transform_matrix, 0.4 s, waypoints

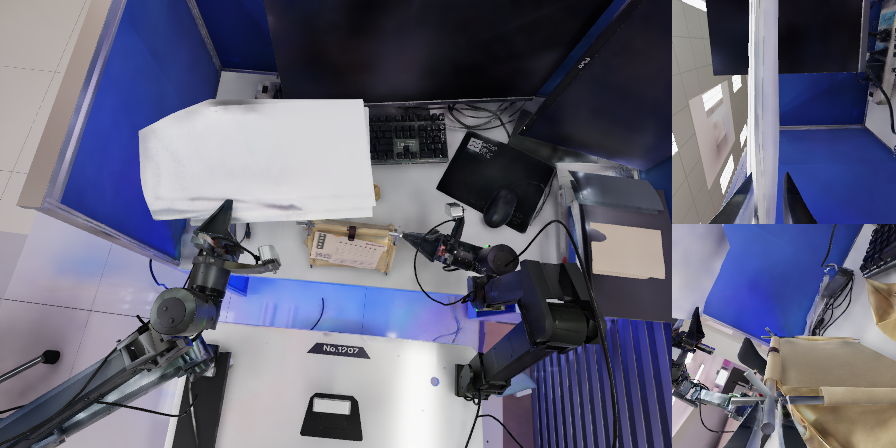R 289 -133 150, 26 96 3, 43 -9 -90, 8. L 259 200 337, 99 -10 -1, -1 2 -100, 19. Camera 71 13 906, 30 1 -96, 8 -100 1
right matrix: 0.862 0.433 0.262 0.289 -0.248 -0.088 0.965 -0.133 0.441 -0.897 0.032 0.150; gripper: 0.008
left matrix: -0.099 -0.011 0.995 0.259 -0.995 0.021 -0.099 0.200 -0.020 -1.000 -0.013 0.337; gripper: 0.019

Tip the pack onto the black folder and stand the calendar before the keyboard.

right matrix: 0.866 0.430 0.256 0.290 -0.240 -0.093 0.966 -0.133 0.439 -0.898 0.023 0.148; gripper: 0.050
left matrix: -0.102 -0.006 0.995 0.259 -0.995 0.024 -0.102 0.200 -0.023 -1.000 -0.008 0.337; gripper: 0.001
